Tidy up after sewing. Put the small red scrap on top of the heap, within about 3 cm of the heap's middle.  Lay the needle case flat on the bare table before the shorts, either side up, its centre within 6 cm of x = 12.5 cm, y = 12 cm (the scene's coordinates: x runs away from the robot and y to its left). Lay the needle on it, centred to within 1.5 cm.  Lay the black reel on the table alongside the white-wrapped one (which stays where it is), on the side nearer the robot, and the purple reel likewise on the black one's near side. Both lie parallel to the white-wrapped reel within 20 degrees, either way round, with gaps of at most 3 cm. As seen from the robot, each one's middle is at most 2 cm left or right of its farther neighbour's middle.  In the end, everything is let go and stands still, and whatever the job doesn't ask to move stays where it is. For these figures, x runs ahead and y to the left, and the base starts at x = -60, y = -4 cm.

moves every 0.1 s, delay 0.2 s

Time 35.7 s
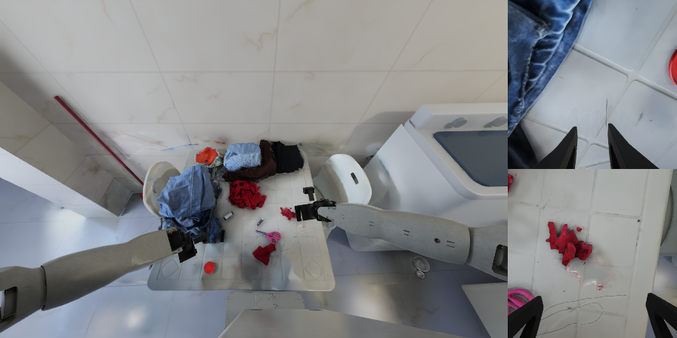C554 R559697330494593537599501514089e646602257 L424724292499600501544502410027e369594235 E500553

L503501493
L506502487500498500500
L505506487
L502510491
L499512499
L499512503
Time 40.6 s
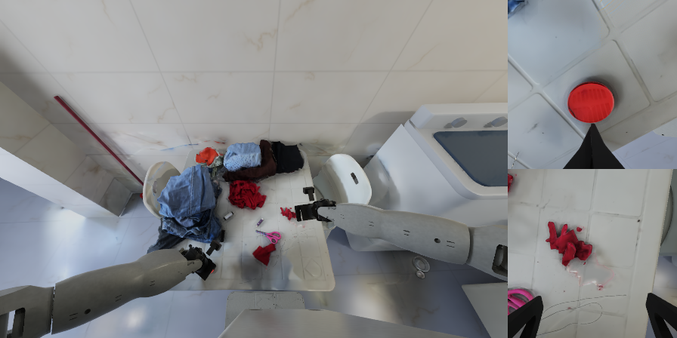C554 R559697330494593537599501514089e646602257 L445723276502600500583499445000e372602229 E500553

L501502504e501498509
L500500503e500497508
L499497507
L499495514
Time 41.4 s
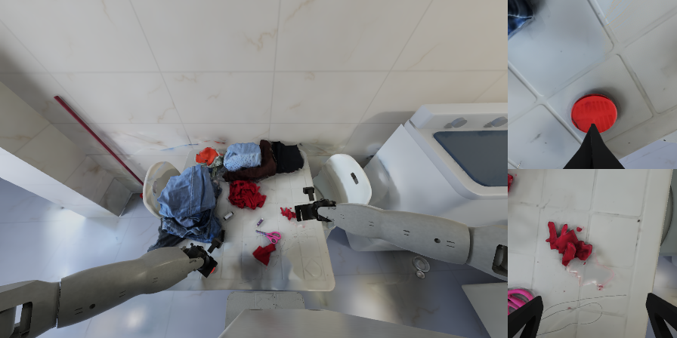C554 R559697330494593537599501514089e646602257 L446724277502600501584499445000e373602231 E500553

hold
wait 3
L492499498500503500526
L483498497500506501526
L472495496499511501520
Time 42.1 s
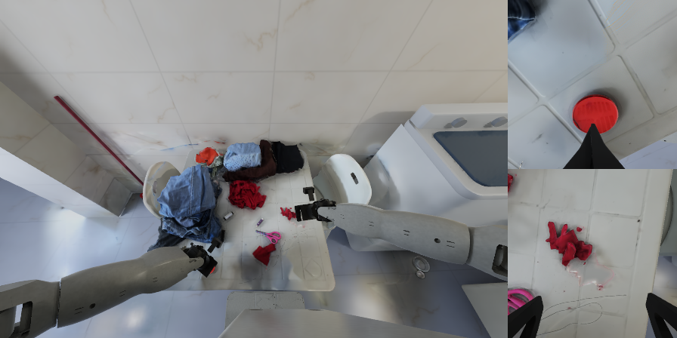C554 R559697330494593537599501514089e646602257 L446724278502600501583499444006e372601231 E500553

L460493496500514502500
L469493499500509502500
L469493500501508502500
L469493495500512500500
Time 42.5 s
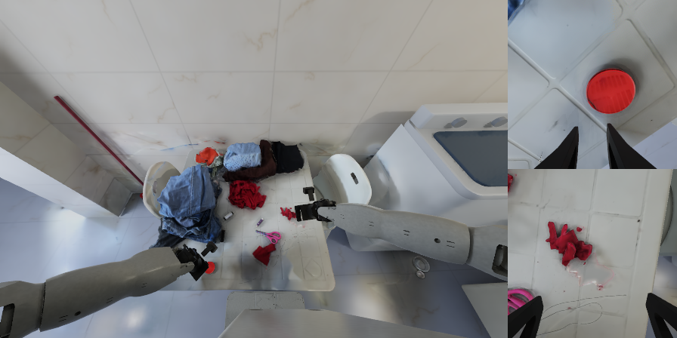C554 R559697330494593537599501514089e646602257 L433723275500600501573501432025e368595230 E500553

L474494496500511500500
L468493498500509502500
L469494499501510502500
L472494500501510501500
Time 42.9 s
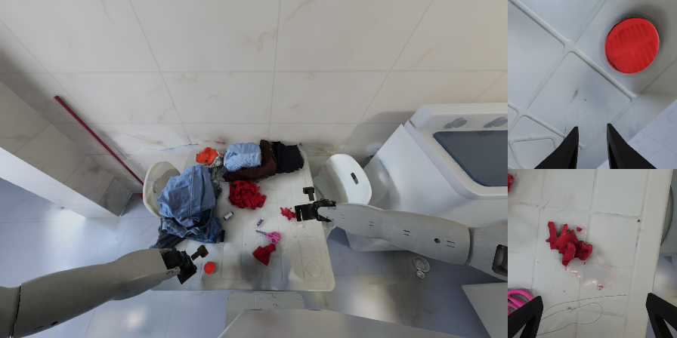C554 R559697330494593537599501514089e646602257 L424721273500600499562500421025e365588228 E500553

L483496499500505500500
L485498499500505500500e497496489
L487499499500506500500e498498489
L486502494500507500500
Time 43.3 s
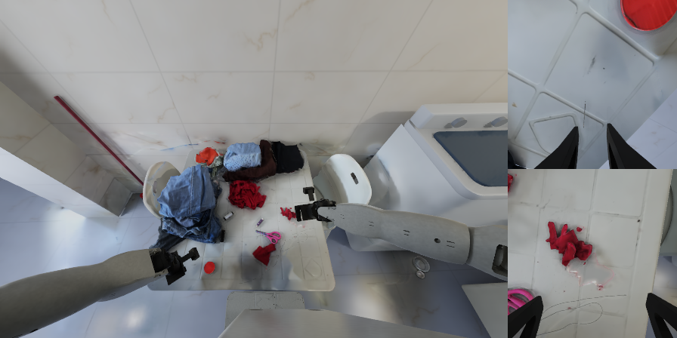C554 R559697330494593537599501514089e646602257 L416719273499600500553501415025e362583226 E500553

L487504487498505500500
L489502491
L495503499
L499505501
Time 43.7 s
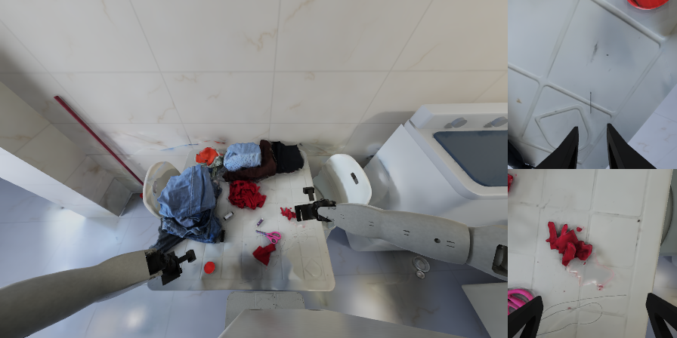C554 R559697330494593537599501514089e646602257 L412720271499600500547500412025e362583224 E500553

L500507500
L501508500
L503507499
L503505499e502506496
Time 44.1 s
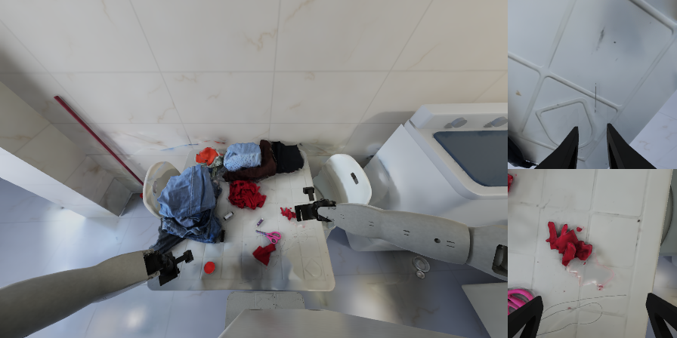C554 R559697330494593537599501514089e646602257 L410722272498600500547501412025e362583223 E500553

L502502499e501504496
L501502495
L501503493
L501500498
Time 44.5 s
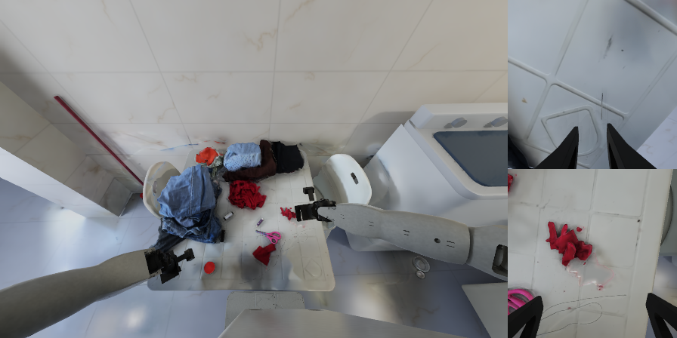C554 R559697330494593537599501514089e646602257 L411723273499600501547502412025e362584223 E500553

L501500498
L502500499
hold
L504507500
L508513500
L507515500
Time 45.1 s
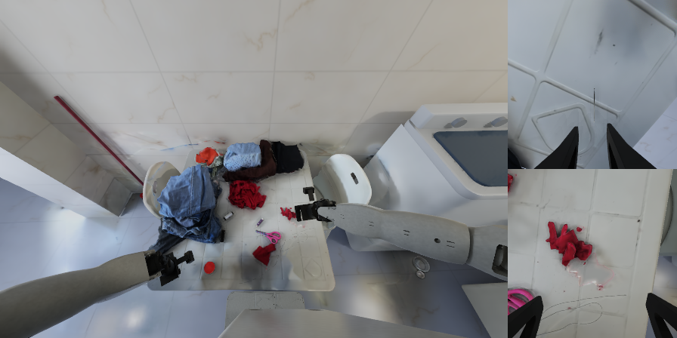C554 R559697330494593537599501514089e646602257 L411724272499600500547501412025e363586223 E500553

L505513499
L501510500
L499509500
L499507500
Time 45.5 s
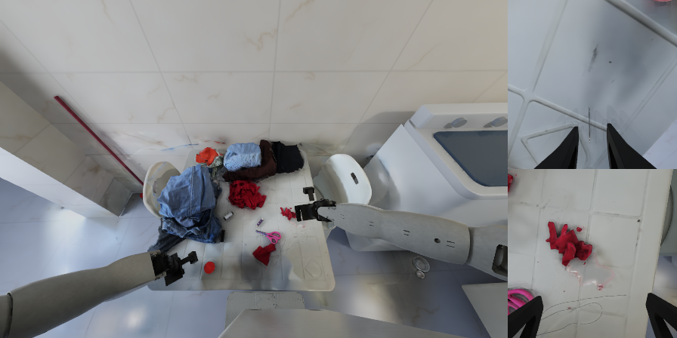C554 R559697330494593537599501514089e646602257 L413729272499600500547501411025e364589225 E500553

L501506500
L501505500
L500506500
L500506499
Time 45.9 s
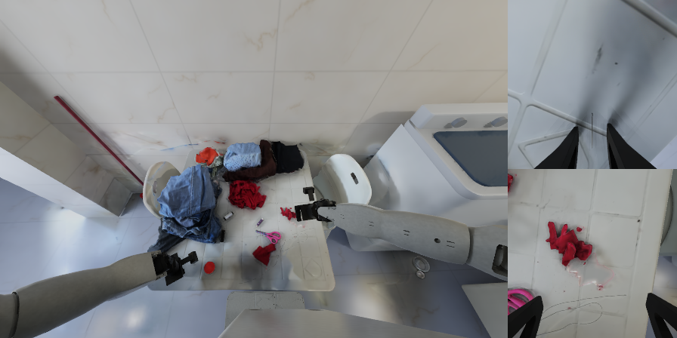C554 R559697330494593537599501514089e646602257 L413730272499600500547501412025e365590225 E500553

L500507500
L501507499501501500495
L500506499501501500495
L501506499501501500495
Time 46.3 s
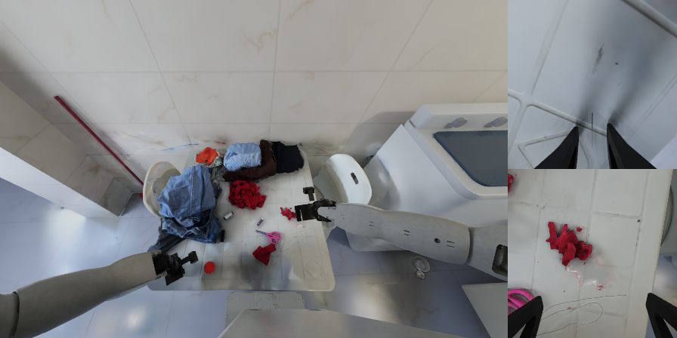C554 R559697330494593537599501514089e646602257 L413730273499600500547500412024e365590225 E500553

L501506497500501500495
L501507497500501500495
L502506497500501500495
L503506495500501500495
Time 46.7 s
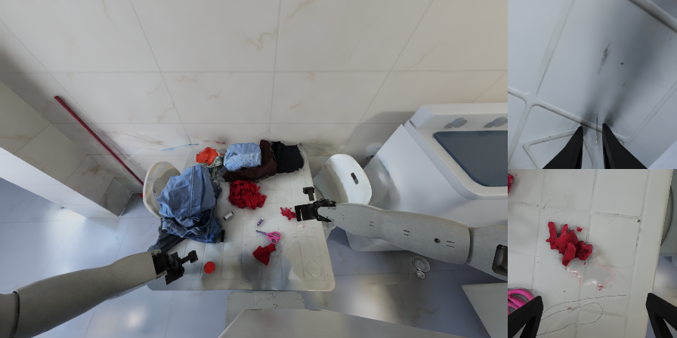C554 R559697330494593537599501514089e646602257 L412730274498600501547501412015e365590225 E500553

L502506495500501500495
L503505494500501500495e502506498
L503504494500500499495
L500500500500500500495 B500500500
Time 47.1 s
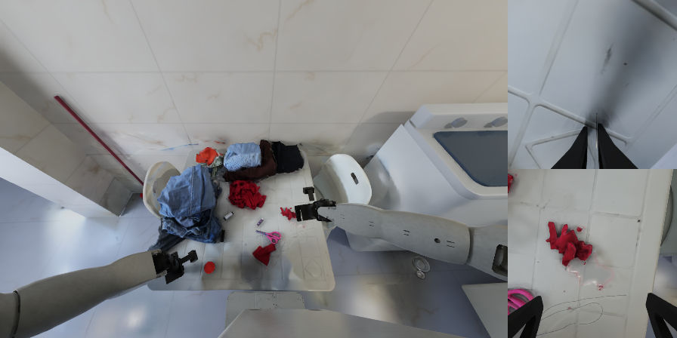C554 R559697330494593537599501514089e646602257 L412730274498600501546502411006e365590225 E500553

L500500500
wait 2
L499489500500500500507
L499477500
L509471501500496500500
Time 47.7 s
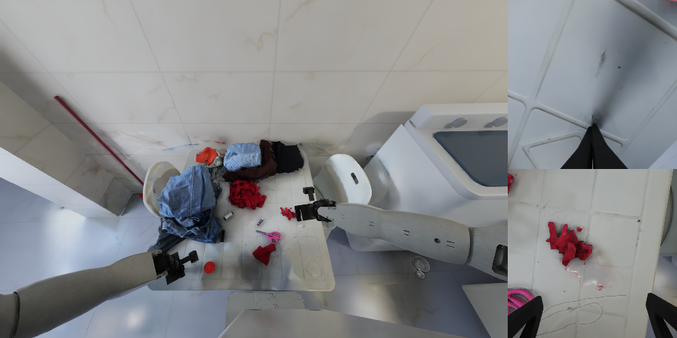C554 R559697330494593537599501514089e646602257 L413730273499600501546501411000e365589225 E500553

L513471504500490501500
L526481507501487500500
L537490505501485498500
L531498498499489498500
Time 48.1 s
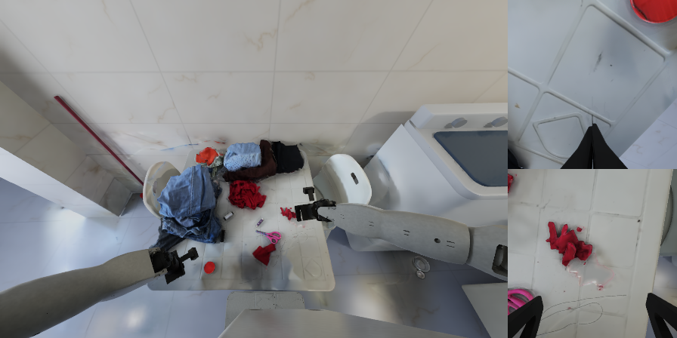C554 R559697330494593537599501514089e646602257 L418719276498600502556503417000e363587224 E500553

L533499495498489498500
L533497500499487499500
L528497502500489499500
L532498500499490498500
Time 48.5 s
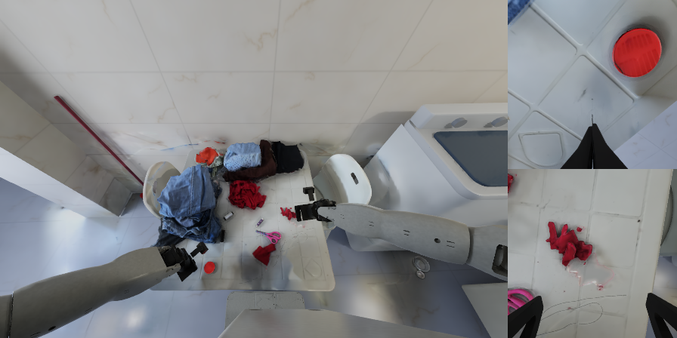C554 R559697330494593537599501514089e646602257 L429718276499600501571502430000e366592224 E500553

L530498500499488499500e509514507
L527499499499489499500e508512508
L523504504501494498500
L514508508502496499500
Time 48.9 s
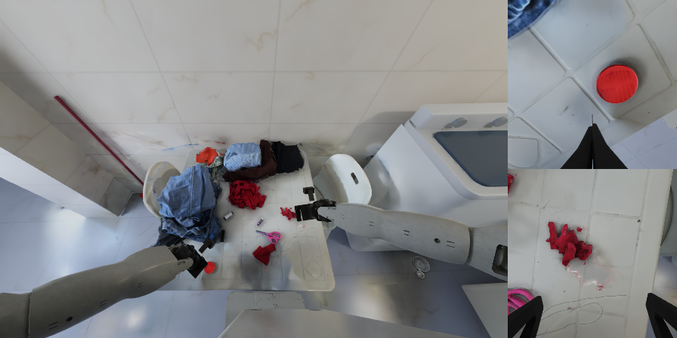C554 R559697330494593537599501514089e646602257 L440718275500600499581499442000e369598225 E500553

L508511505501496500500
L506509501e505504510
L504508499e503500511
L501506504
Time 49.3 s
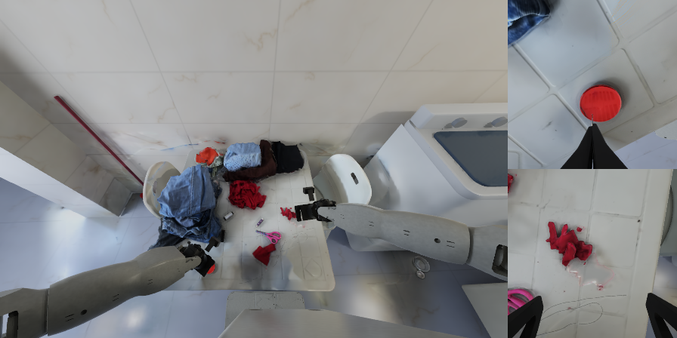C554 R559697330494593537599501514089e646602257 L445721277501600501584499446000e372602227 E500553

L500504512
L500505507
L502507502
L501506501e501498509
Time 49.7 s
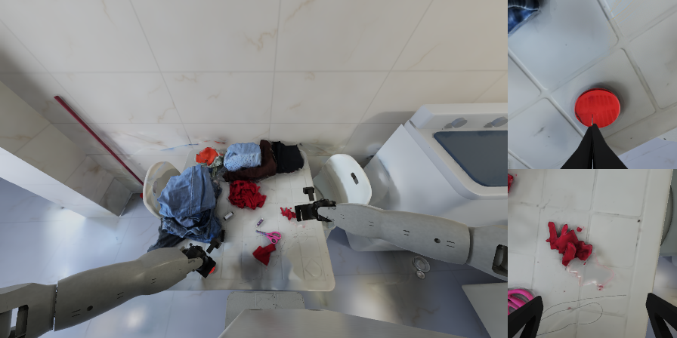C554 R559697330494593537599501514089e646602257 L445724277501600501584500446000e372602230 E500553

L501503501e500497509
L500498505
L500496511
L500498506
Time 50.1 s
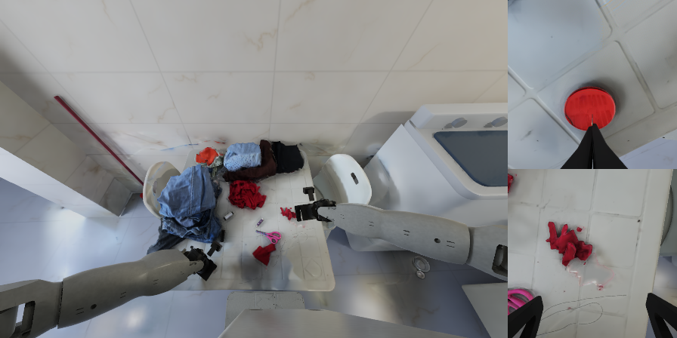C554 R559697330494593537599501514089e646602257 L445726276501600500584499446000e373602231 E500553

hold
hold
hold
hold
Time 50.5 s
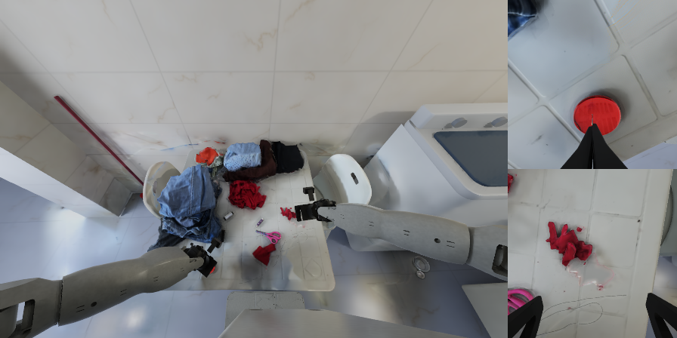C554 R559697330494593537599501514089e646602257 L445725278501600501584499446000e373602232 E500553

hold
hold
hold
hold
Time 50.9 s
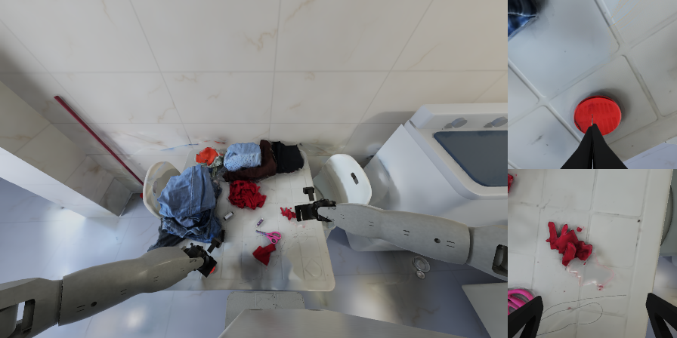C554 R559697330494593537599501514089e646602257 L445725278501600501584499446000e373603232 E500553

L501505496
L503509494
L503511494
L502511496
L501508497
L500505499e501499506
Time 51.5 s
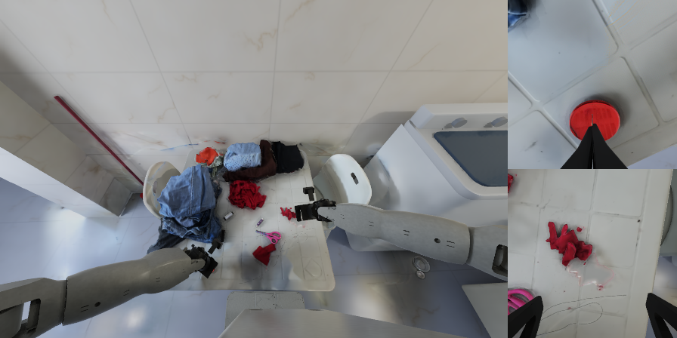C554 R559697330494593537599501514089e646602257 L446728277501600502584500446000e374604232 E500553

L500502498e500497506
hold
L500498504500499500514
L500499501500499500513
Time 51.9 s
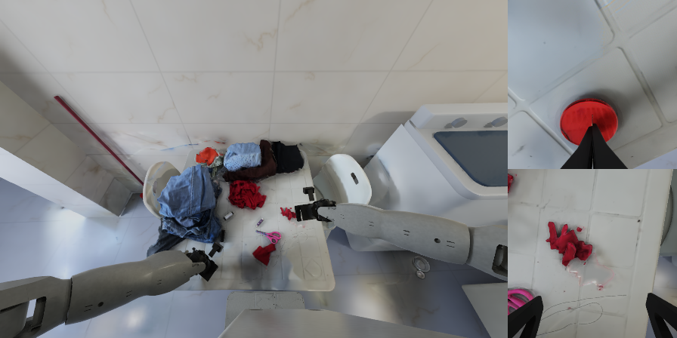C554 R559697330494593537599501514089e646602257 L446730275501600501584500446000e375604233 E500553

L500500500500500500509
hold
hold
hold
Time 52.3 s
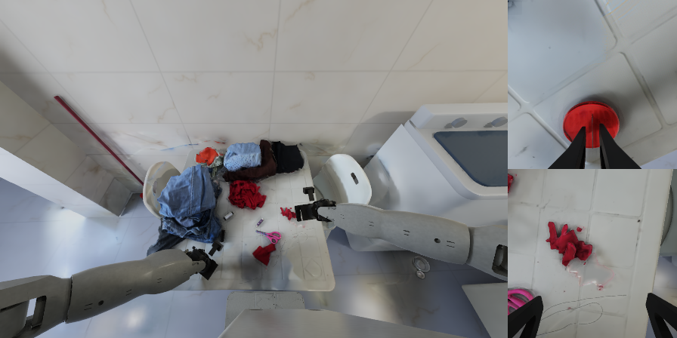C554 R559697330494593537599501514089e646602257 L446730276501600501584500446012e374603234 E500553

L500489500
L501478500
L504470507500497499537
L500468516502494500537
L503476528504489500524
L508484532505486498506
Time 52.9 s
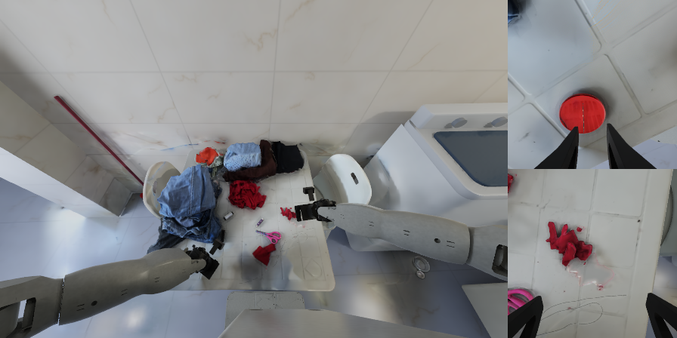C554 R559697330494593537599501514089e646602257 L448721278502600502586499450044e373602233 E500553

L506494521503490499500
L509495520503490499500
L511494526504487498500
L510495522504490498500
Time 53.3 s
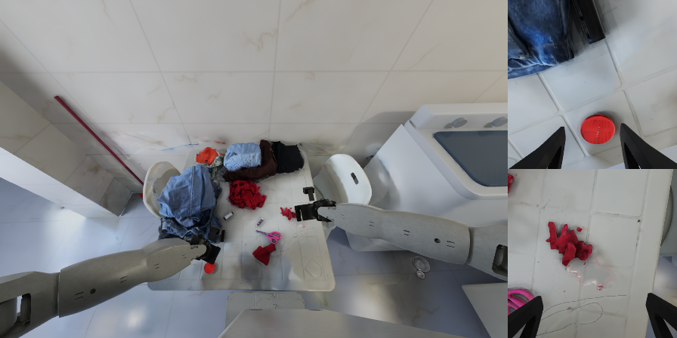C554 R559697330494593537599501514089e646602257 L449716289502600508593501464048e373602235 E500553

L510495525504490499500
L510494529504487499500e509507512
L509496522503489499500
L511493526504490498500
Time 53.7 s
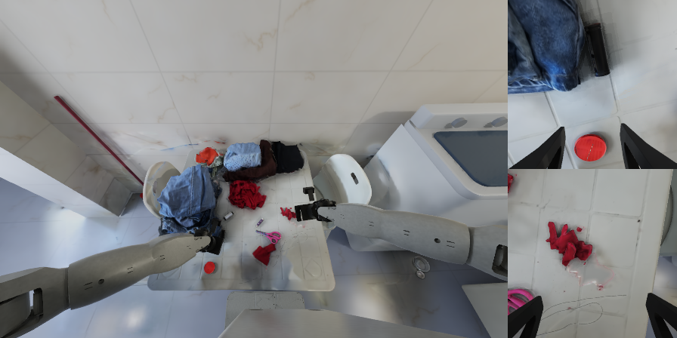C554 R559697330494593537599501514089e646602257 L453715298501599513598501481048e376604237 E500553

L509495526504489499500
L507497522504490499500
L507506512502494499500
L504511506501497499500
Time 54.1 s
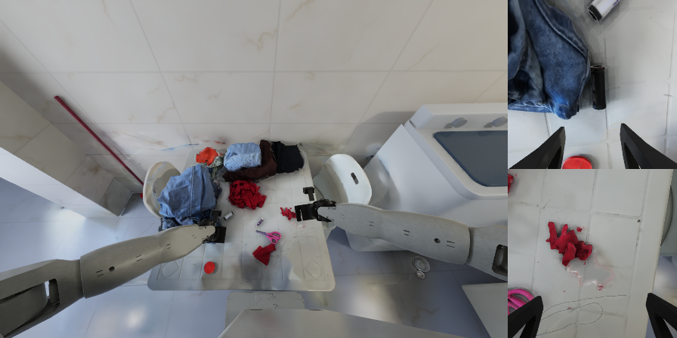C554 R559697330494593537599501514089e646602257 L456712309500598519600501495048e379607240 E500553

L502514505
L502511502500498500500
L502509501
L502509499
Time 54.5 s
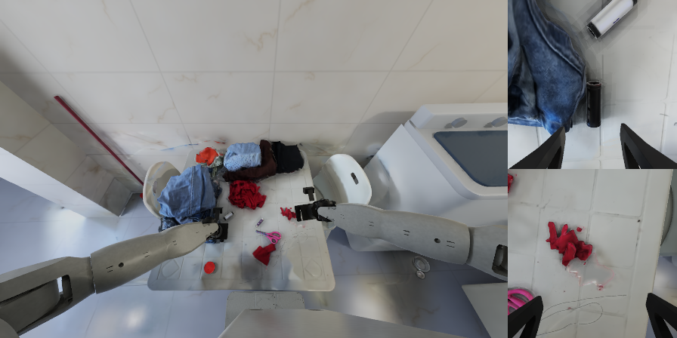C554 R559697330494593537599501514089e646602257 L457716312501598521600500498048e382610242 E500553

L500509498e502500505
L500508499e501499505
L500507500
L501503504
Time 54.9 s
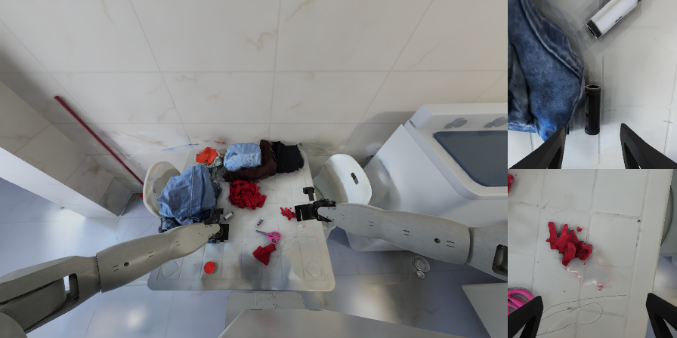C554 R559697330494593537599501514089e646602257 L457721310500598520600501499048e383611243 E500553

L501500504
L501499502
L500499502
hold
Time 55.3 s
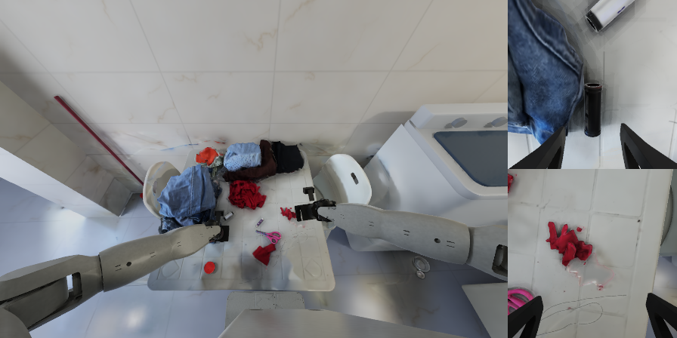C554 R559697330494593537599501514089e646602257 L457721311500598520600500499048e384611243 E500553

hold
L502503496500501500487
L504508490500502500487
L503512490500501500492
L502514491
L502515492
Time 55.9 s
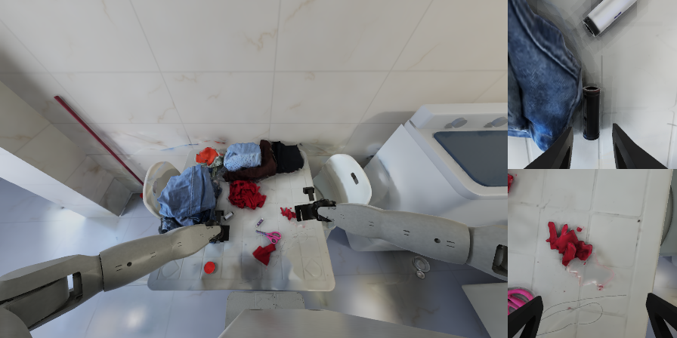C554 R559697330494593537599501514089e646602257 L458722311501598521600500498035e384612243 E500553

L502514496
L502513498
L501512497
L500510496
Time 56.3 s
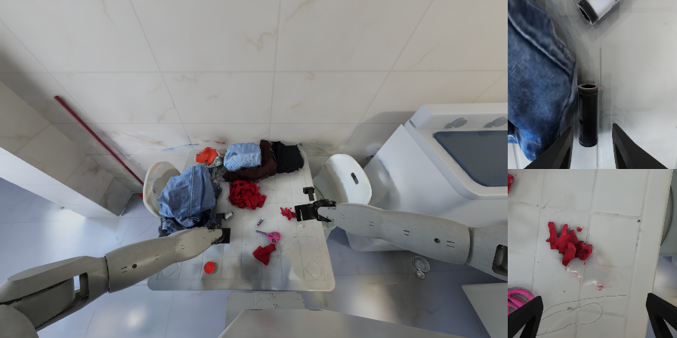C554 R559697330494593537599501514089e646602257 L458727310501598521600500498035e386614243 E500553

L500508496
L500506496
L500505496
L500504496
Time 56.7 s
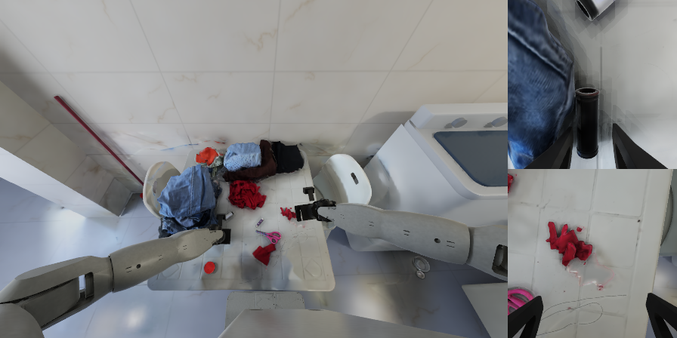C554 R559697330494593537599501514089e646602257 L458730310501598521600500498035e387615243 E500553

L500503497
L500502497500501500466
L500502497500501500466
L500502497499500500480
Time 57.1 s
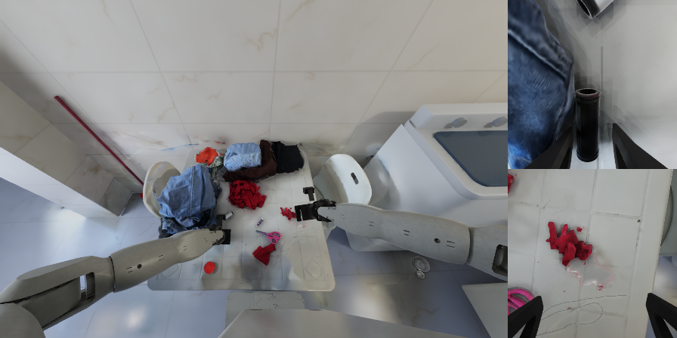C554 R559697330494593537599501514089e646602257 L458730310501598521600500498021e387615243 E500553

L500501497499500500482
L500501497499500500482
L500501498500500500482
L499488498
L499476498
L502469504500504499490
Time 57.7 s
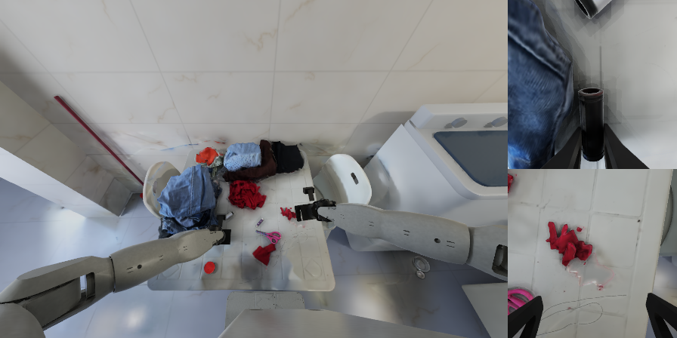C554 R559697330494593537599501514089e646602257 L459730309501598521600500498019e386615243 E500553

L497469512500509500490
L497476520501514501490
L499483523502519500490
L501489522502520500490
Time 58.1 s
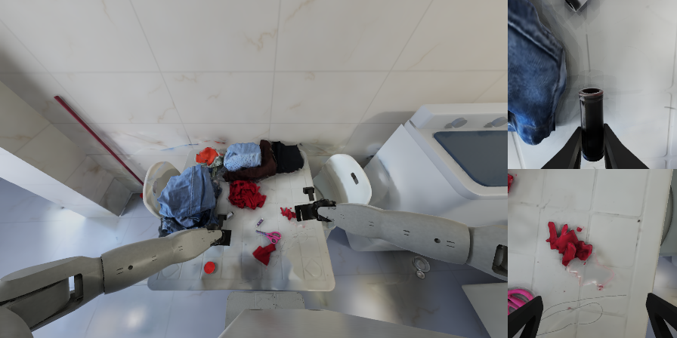C554 R559697330494593537599501514089e646602257 L460720310505598519598499483019e384611245 E500553

L500491520501520501490
L501491522501520501490
L501489524502520500490
L501488526502519500490
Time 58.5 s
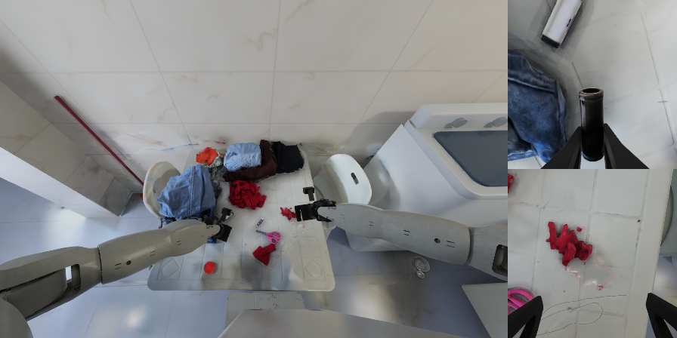C554 R559697330494593537599501514089e646602257 L461719313510598516591498458019e383607249 E500553

L502489524502520500490
L502492522502520501490
L502493522502520501490
L502499520502514500490
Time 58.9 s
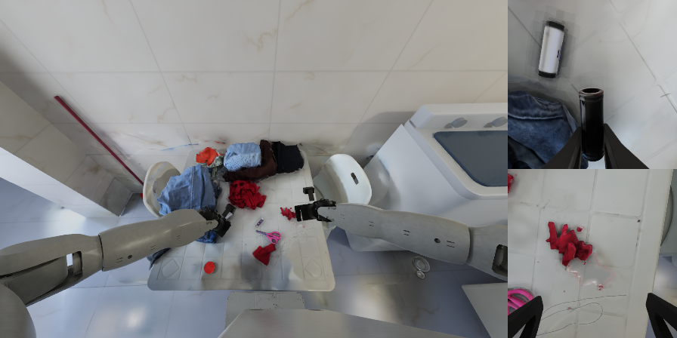C554 R559697330494593537599501514089e646602257 L462718319515598514575498434019e384603255 E500553

L502504519502508500490
L502506515502504500490e508509502
L503507508e507512497
L501508500
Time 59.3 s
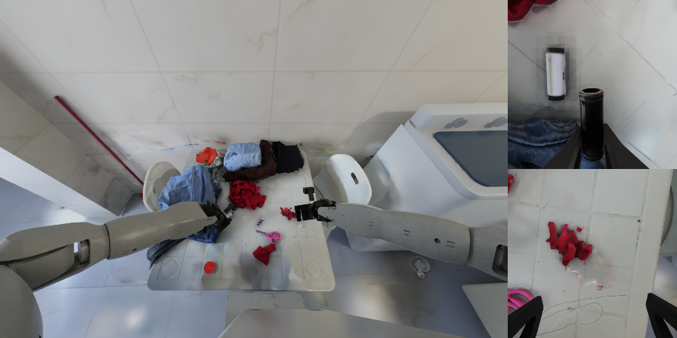C554 R559697330494593537599501514089e646602257 L461720325516598513565499424019e386602260 E500553

L501509496
L500507501
L501505504
L502504504
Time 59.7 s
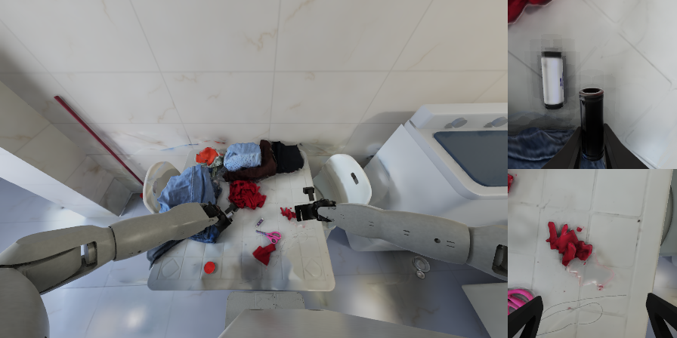C554 R559697330494593537599501514089e646602257 L462723324516598512565499424019e387605259 E500553

L502502503e503506497
L502500502e502505497
hold
L500499502
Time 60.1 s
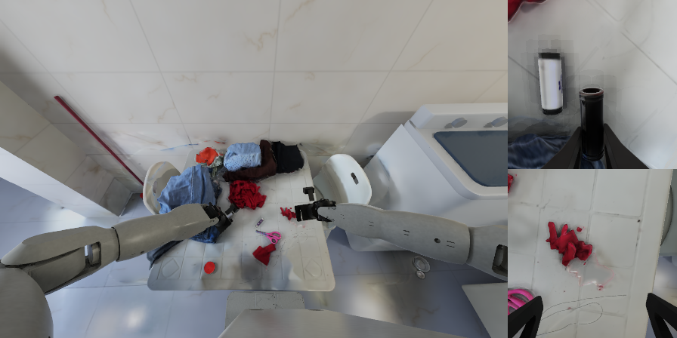C554 R559697330494593537599501514089e646602257 L462725324517598513565499424019e388606259 E500553

L500497504
L500497504
L500497503
L500498503
L500498502
hold
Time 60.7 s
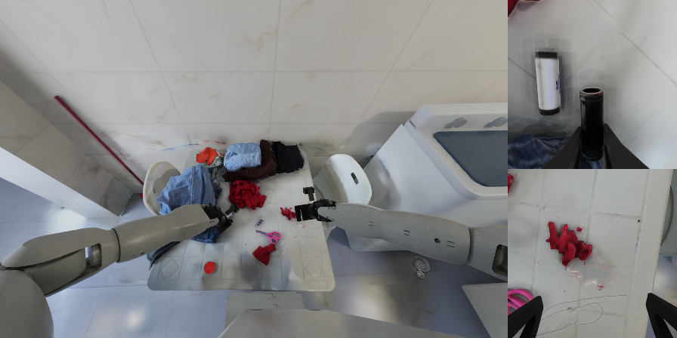C554 R559697330494593537599501514089e646602257 L462725324517598513565499424019e388607258 E500553

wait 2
L500506501
L501511502
L502513502
L504513500
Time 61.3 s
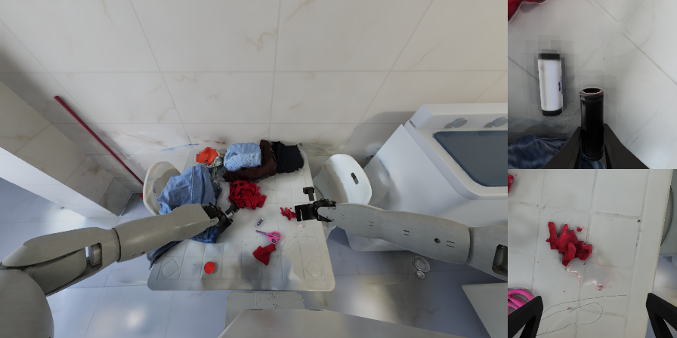C554 R559697330494593537599501514089e646602257 L462726326516598513565500424019e389608259 E500553

L503511497
L501509496
L501506497
L501505499e503506495
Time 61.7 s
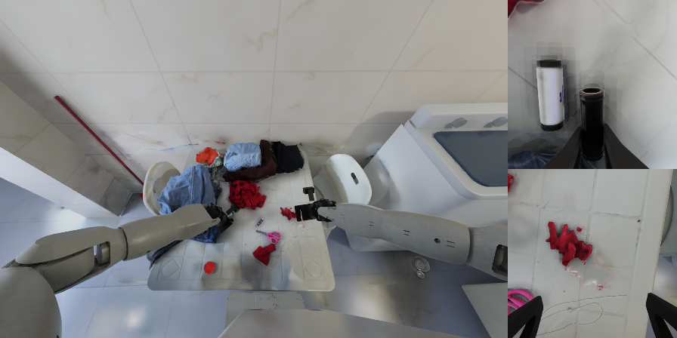C554 R559697330494593537599501514089e646602257 L462729326516598513565499424019e391610259 E500553

L502503499e502506495
L502503495
L501502495499501500514
L500501498499501500514
